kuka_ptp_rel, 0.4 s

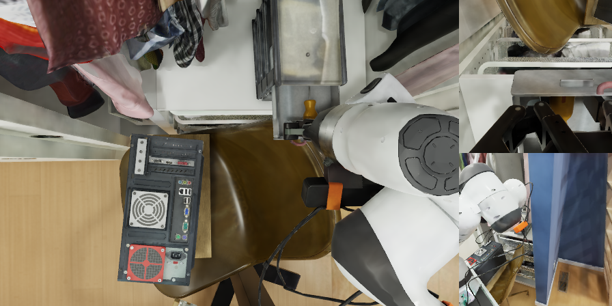R joints -65 53 81 -134 -74 129 41, 503 157 119, 15 7 -99, -40 91 0, 45. Camera 372 317 731, 5 -7 -100, 37 -93 8

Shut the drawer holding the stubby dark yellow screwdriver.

PTP_REL {A1 -0.04, A2 0.09, A3 0.07, A4 -0.01, A5 -0.08, A6 -0.08, A7 0.02}
GRIP(43.9)
